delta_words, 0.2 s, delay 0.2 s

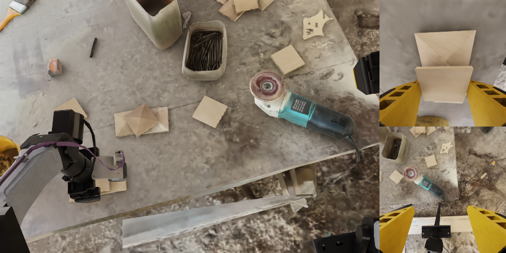R 293 552 330, -7 89 44, 98 -1 18, 93. L -328 830 229, -1 100 2, 13 3 -99, 69. Camera 849, -10 91 40, 99 11 0

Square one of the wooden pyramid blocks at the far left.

R right 0 L up 1 near 2 tipnear 1 open 24
